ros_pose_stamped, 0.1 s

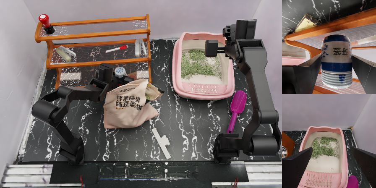R 353 -313 292, 78 -2 -62, -2 -100 0, 86. L 380 126 77, 77 -33 -55, 37 93 -4, 54. Camera -270 -11 951, 53 4 -85, 0 -100 -4
right_pose: {position: {x: 0.3527, y: -0.3133, z: 0.2915}, orientation: {x: 0.900, y: -0.009, z: 0.435, w: 0.005}}
right_gripper: {position: 0.0860}
left_pose: {position: {x: 0.3802, y: 0.1255, z: 0.0774}, orientation: {x: 0.155, y: 0.865, z: -0.108, w: 0.464}}
left_gripper: {position: 0.0540}

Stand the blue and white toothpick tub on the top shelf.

right_pose: {position: {x: 0.3527, y: -0.3133, z: 0.2918}, orientation: {x: 0.900, y: -0.009, z: 0.436, w: 0.005}}
left_pose: {position: {x: 0.3757, y: 0.1346, z: 0.0782}, orientation: {x: 0.167, y: 0.862, z: -0.116, w: 0.464}}
left_gripper: {position: 0.0480}
